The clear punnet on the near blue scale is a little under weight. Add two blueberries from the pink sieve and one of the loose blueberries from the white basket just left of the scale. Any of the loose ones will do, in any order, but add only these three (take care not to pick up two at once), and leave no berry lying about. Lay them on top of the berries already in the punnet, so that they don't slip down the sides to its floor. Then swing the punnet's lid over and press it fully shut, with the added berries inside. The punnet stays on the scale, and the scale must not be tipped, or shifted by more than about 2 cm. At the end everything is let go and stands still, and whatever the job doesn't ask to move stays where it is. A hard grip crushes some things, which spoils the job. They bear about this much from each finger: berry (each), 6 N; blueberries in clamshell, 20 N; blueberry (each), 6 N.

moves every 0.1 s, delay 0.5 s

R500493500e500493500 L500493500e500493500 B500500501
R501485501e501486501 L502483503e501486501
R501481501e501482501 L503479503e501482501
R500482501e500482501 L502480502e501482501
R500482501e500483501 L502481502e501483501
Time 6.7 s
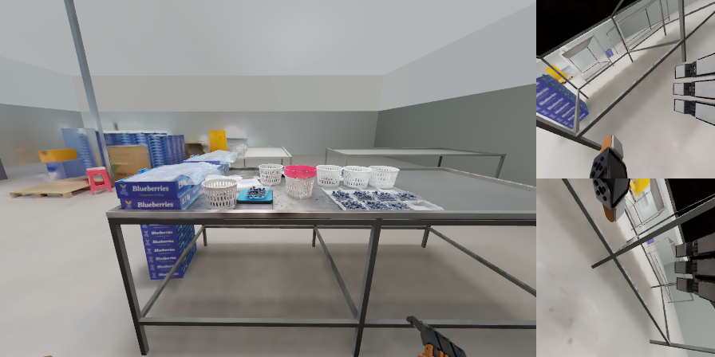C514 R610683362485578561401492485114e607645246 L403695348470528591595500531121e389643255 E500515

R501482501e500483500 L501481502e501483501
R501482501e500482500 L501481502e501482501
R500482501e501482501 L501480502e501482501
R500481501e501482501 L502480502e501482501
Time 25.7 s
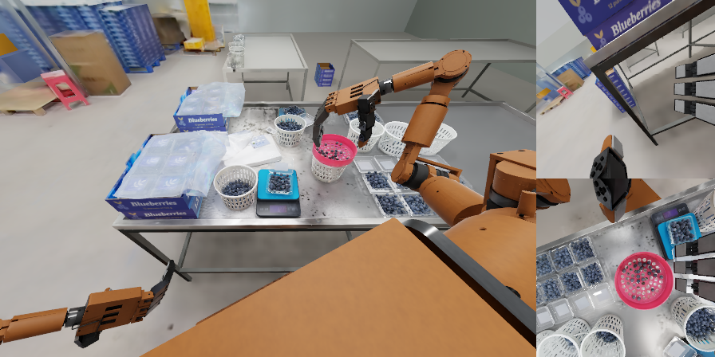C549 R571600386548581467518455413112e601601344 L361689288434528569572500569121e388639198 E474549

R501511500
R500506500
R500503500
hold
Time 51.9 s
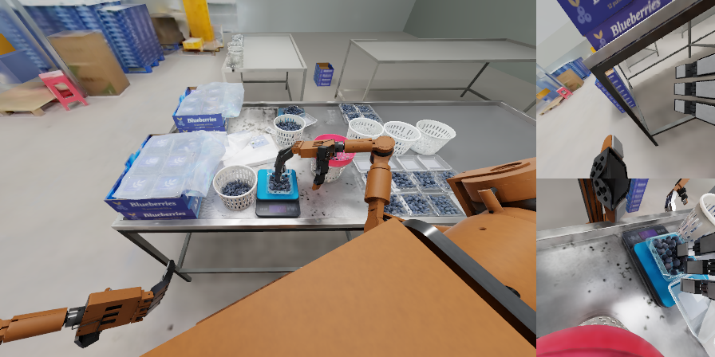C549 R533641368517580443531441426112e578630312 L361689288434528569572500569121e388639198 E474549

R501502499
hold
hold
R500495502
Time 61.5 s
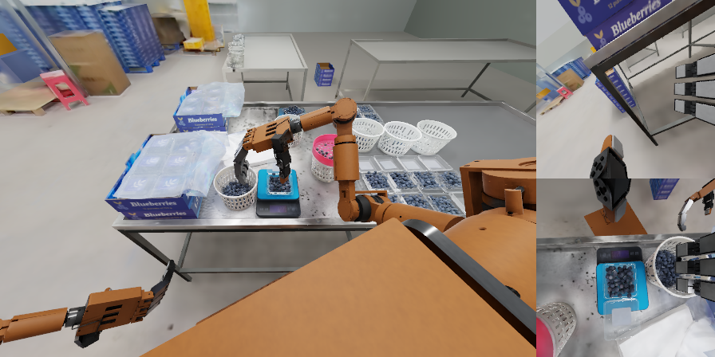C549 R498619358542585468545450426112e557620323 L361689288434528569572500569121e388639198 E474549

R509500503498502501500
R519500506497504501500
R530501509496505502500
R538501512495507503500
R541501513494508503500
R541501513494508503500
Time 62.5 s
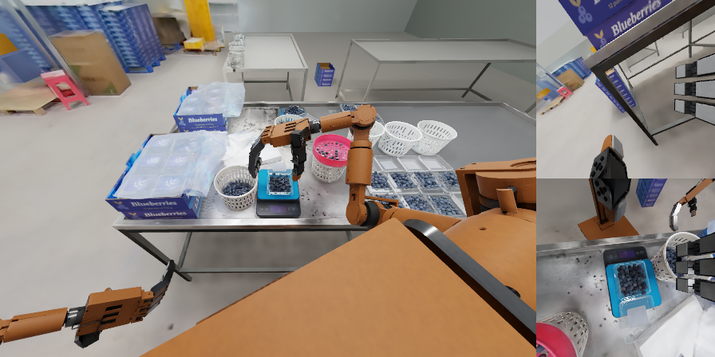C549 R511619361532585457541447425112e565623322 L361689288434528569572500569121e388639198 E474549

R523504507497504501500
R515502505498503501500
R508501502
R505501501
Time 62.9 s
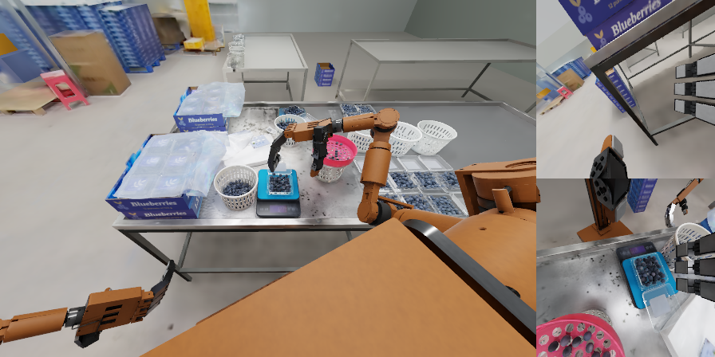C549 R528620367523582447535442426112e575624323 L361689288434528569572500569121e388639198 E474549

R502500501
hold
hold
hold
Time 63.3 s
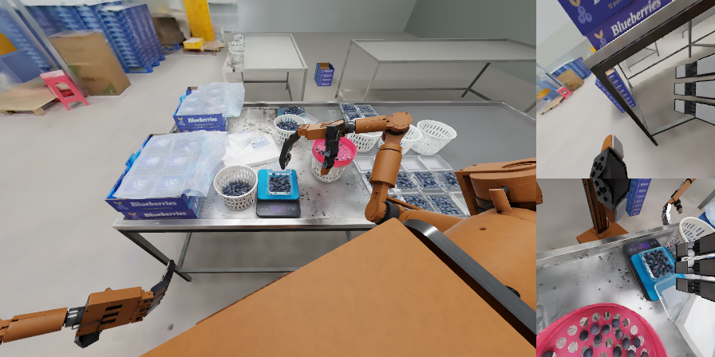C549 R537621369518580442531440427112e580624323 L361689288434528569572500569121e388639198 E474549

R503504501
R505509502
R503516501
R501521500
R500522499
R499521499
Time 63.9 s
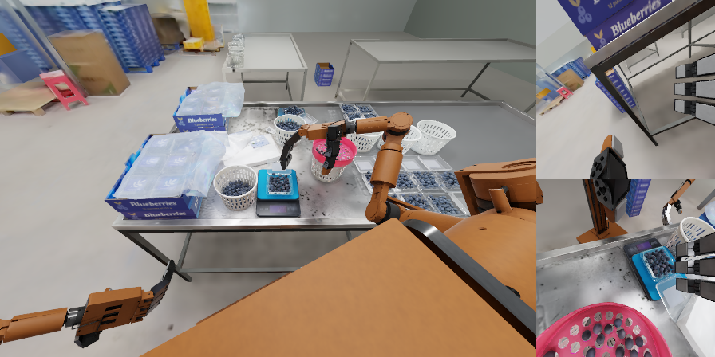C549 R538621370518579442531439427112e581624323 L361689288434528569572500569121e388639198 E474549

R500516500
R500511500
R500511498
R500512495
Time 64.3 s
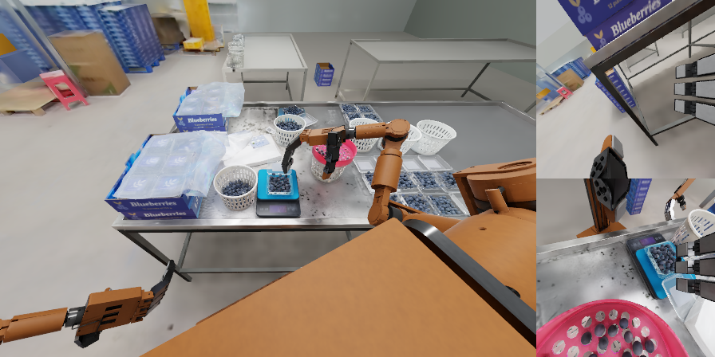C549 R539629370519580442531440427112e582626320 L361689288434528569572500569121e388639198 E474549

R500511495
R500512495
R500510496
R501507497
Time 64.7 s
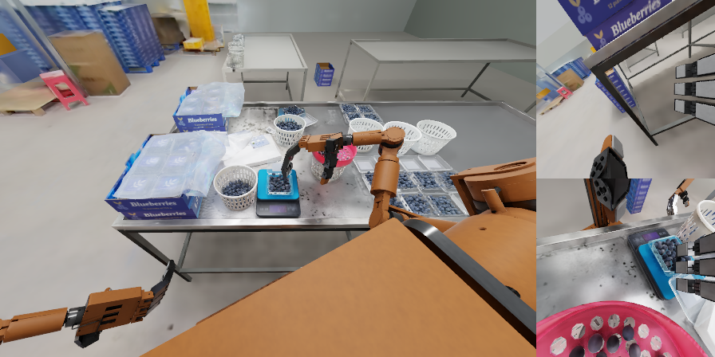C549 R539635370519580442531440427112e583628317 L361689288434528569572500569121e388639198 E474549

R501504498
R500502499
hold
hold
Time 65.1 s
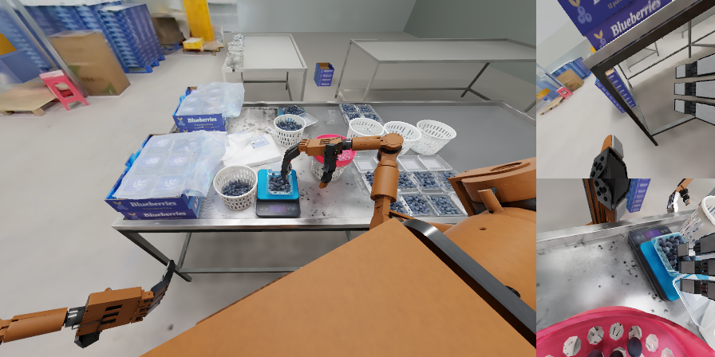C549 R539639369518580443531441426112e583630313 L361689288434528569572500569121e388639198 E474549

hold
hold
hold
hold
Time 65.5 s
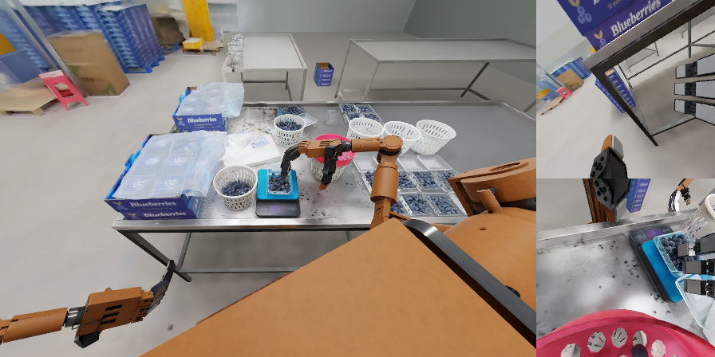C549 R539640368518580443531441426112e583630313 L361689288434528569572500569121e388639198 E474549

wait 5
R501496502
R500492504
R500488506
R500485508
R500481506
R500479503
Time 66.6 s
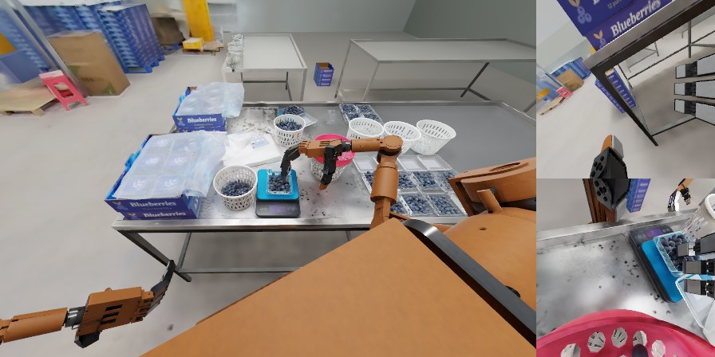C549 R539640368518580443531440426112e583630313 L361689288434528569572500569121e388639198 E474549

R500475500
R500471498
R500476498
R500484499
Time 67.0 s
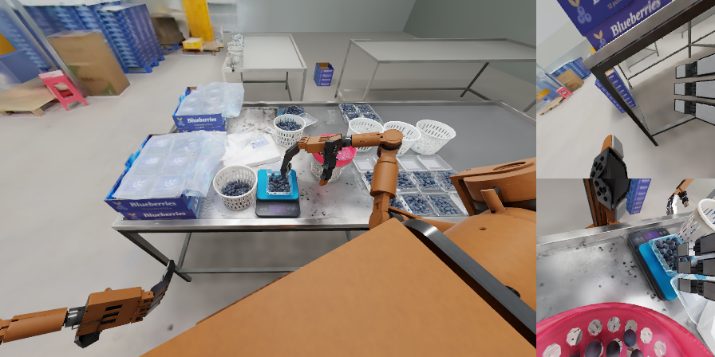C549 R539635370518579442531439427112e582628317 L361689288434528569572500569121e388639198 E474549

R500492499
R500498500
hold
hold
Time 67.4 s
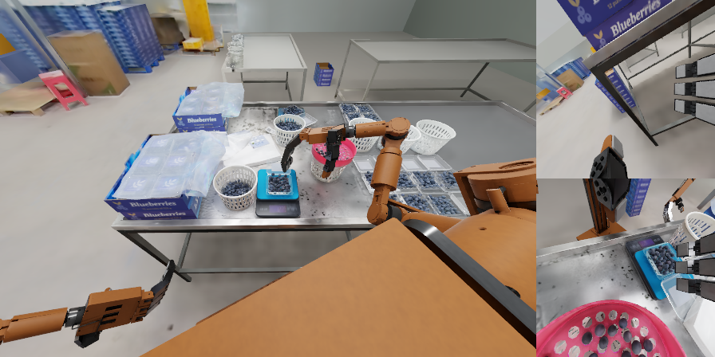C549 R539625370518579442531439427112e582625321 L361689288434528569572500569121e388639198 E474549

R498500505499505498500
R496500509498509496500
R491501517498515493495
R487502524497520490494
